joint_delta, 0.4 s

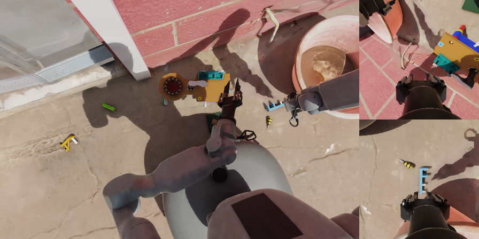R joints 33 51 -146 96 50 -21 1, 275 -449 87, 2 -21 -98, 100 3 1, 28. L joints 29 -68 58 -100 101 28 44, 432 -166 280, 77 -51 -38, 16 74 -66, 36. Camera 312 99 1142, 5 -2 -100, -32 -95 0

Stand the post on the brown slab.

R432508525437504519504499 L501500500501501500500501
